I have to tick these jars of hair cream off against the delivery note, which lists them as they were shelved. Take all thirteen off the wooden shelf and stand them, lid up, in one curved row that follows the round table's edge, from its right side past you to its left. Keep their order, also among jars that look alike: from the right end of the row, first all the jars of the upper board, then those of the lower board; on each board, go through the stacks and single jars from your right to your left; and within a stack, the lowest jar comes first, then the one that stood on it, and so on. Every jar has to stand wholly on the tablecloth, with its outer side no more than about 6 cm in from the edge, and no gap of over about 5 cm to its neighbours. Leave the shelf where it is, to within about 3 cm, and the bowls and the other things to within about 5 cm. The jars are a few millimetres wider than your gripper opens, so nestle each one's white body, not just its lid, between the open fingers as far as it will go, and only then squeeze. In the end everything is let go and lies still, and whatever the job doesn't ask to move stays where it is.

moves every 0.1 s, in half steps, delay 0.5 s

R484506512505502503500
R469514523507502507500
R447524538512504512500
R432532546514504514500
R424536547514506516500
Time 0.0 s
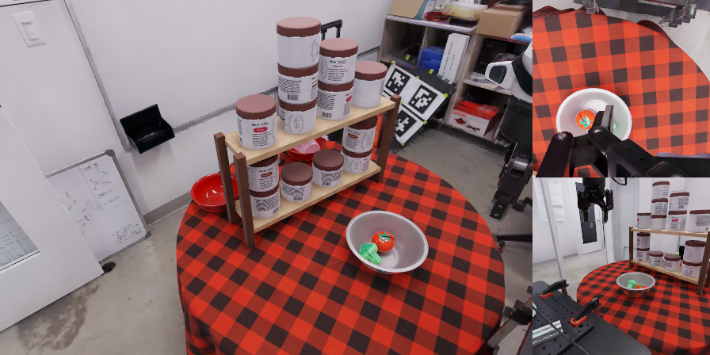C539 R587593339499600492437493423088e663483262

R418538550514506516500
R416540550514508516500
R415538553514508516500
R433528540510506513500
R432526544510506513500
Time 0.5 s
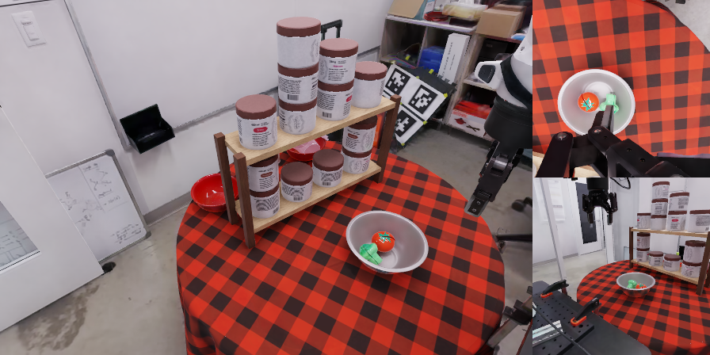C539 R580596346491600501437495423088e659481266

R424526549512506514500
R413528557514508516500
R430524544510506513500
R428528547510506513500
R422528551510506515500
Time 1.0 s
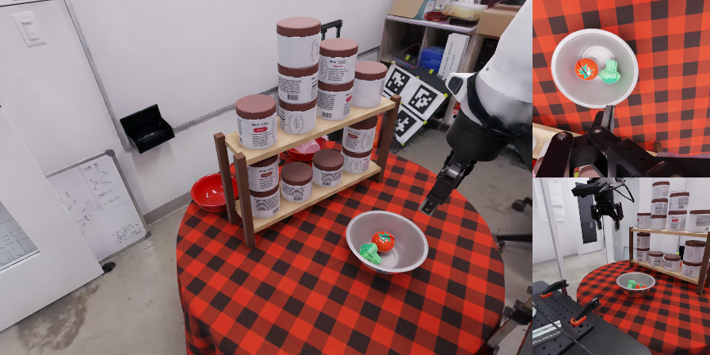C539 R567603355481598511435497424088e649479277

R413530559515508518500
R430526546510506513500
R428530547510506513500
R422530551512506514500
R411530559517506518500
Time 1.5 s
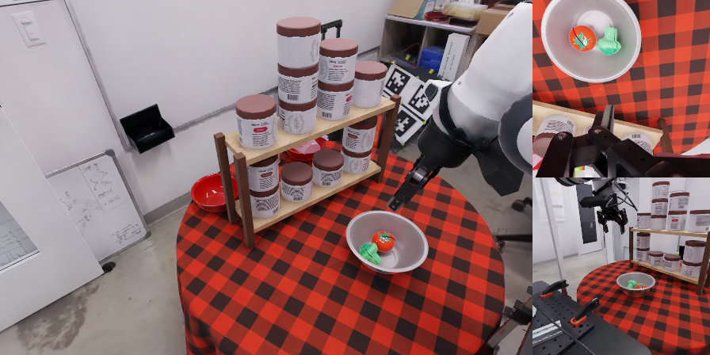C539 R557607363474595520434498425088e639479285

R428526547512506514500
R426532549512506512500
R423532555512506514500
R414532563517506518500
R431526554512506514500
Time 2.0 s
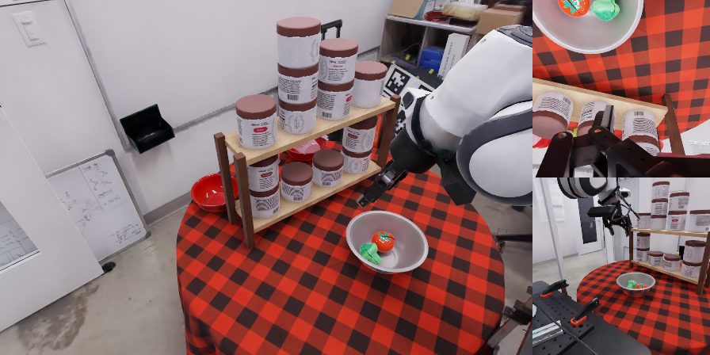C539 R546611371466590529433499426088e628481295

R429530555512506514500
R423530557514506514500
R414530563516506516500
R428526551512506512500
R429532557512506512500
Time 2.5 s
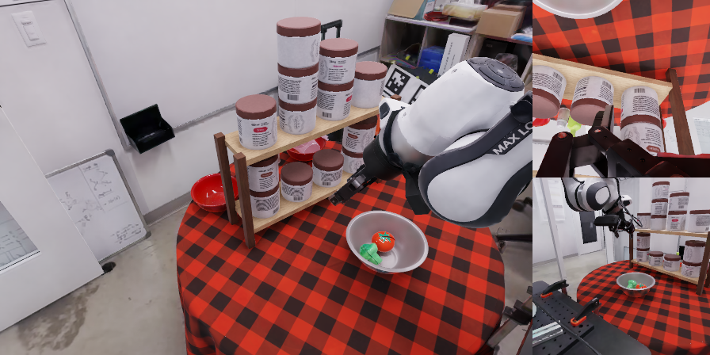C539 R534616379460584537432499427088e615487304

R434530560512506510500
R436526562512506510500
R439524557512506510500
R452518545509504509500
R459516540507504507500
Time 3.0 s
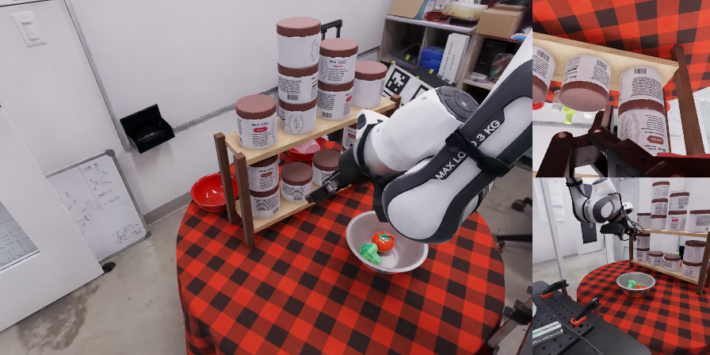C539 R523621386455578543430500428088e604496312

R467512535505504505500
R468508533503504504500
R472506530
R476506528
R478506527
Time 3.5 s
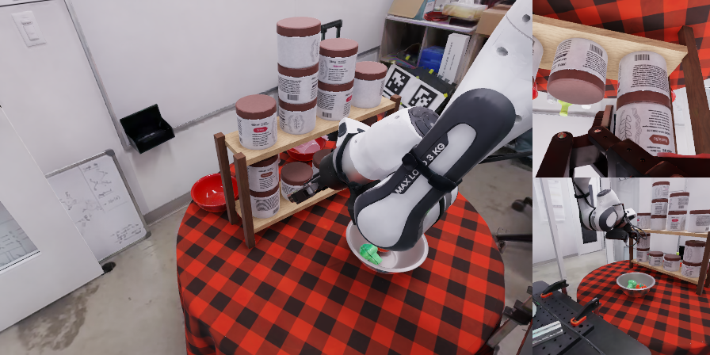C539 R515626393452574548430500429088e597504317

R477508525
R479508525
R483506521
R488504516
R492502511
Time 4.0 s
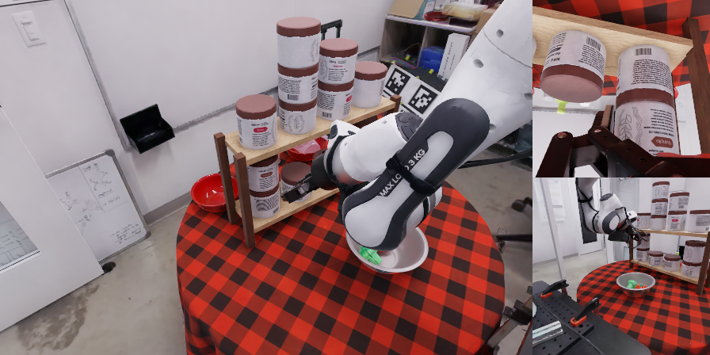C539 R511628396451573549429500429088e594507319

R493500511
R493498509
R493498509
R493500509
R495500505
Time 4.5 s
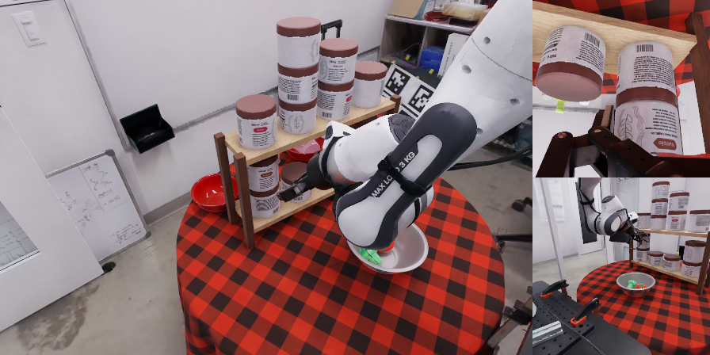C539 R510629398451572549429500429088e593509320

R496502503
hold
hold
hold
hold
hold
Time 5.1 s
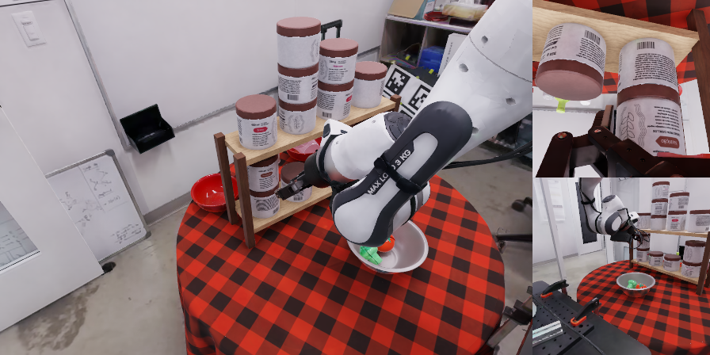C539 R509629399452572549428500430088e592510320

hold
R489504510503500504500
R479508521505500505500
R459516540509500509500
R449522552512500510500
R452520549512500510500
R454520549512500510500
R460514544512500510500
R462508542509500509500
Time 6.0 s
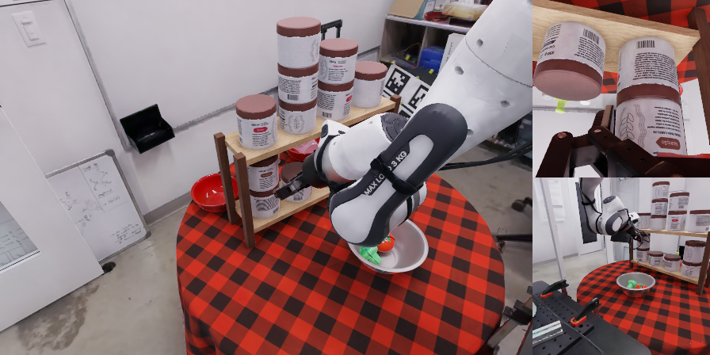C539 R506630401451571550428500430088e590513321

R467504537509500509500
R476500528507500507500
R481498523505500505500
R485498520505500505500
R485498520
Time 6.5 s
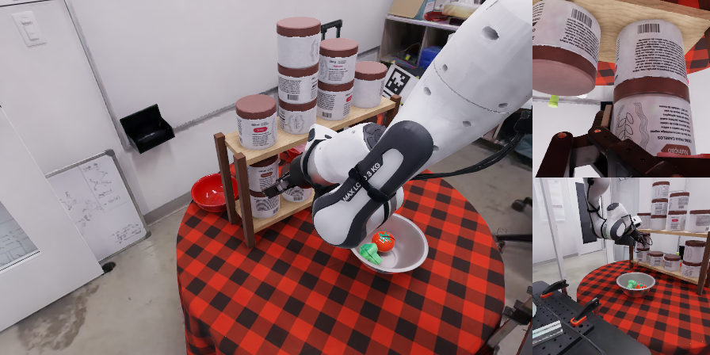C539 R499633408449568553428500430088e586520324

R485498522
R485500522
R487500520
R492502515
R495502511
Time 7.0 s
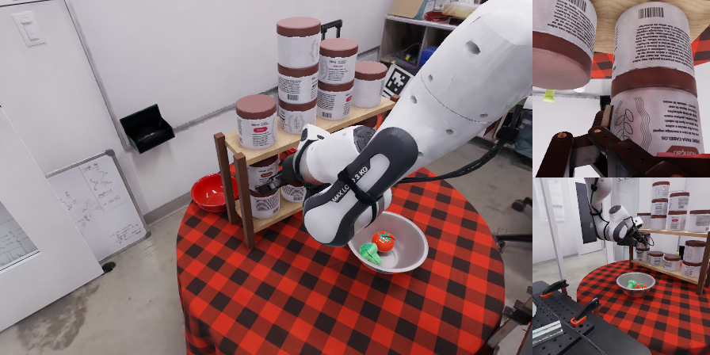C539 R496633411447565554428500430088e585524325

R497502508
R499502506
R499502506
R499502504
hold
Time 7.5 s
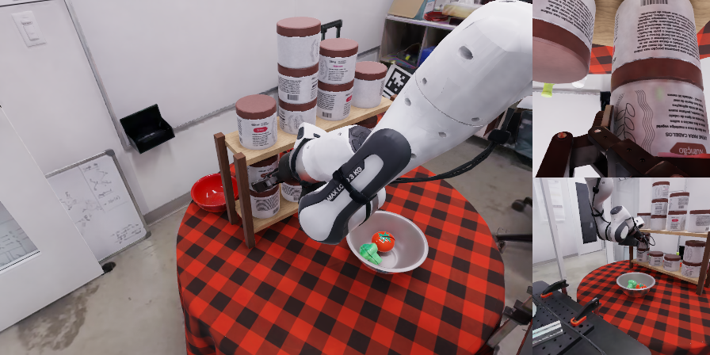C539 R494633413447564555428500430088e584526326

hold
hold
hold
hold
R500500500500498500460
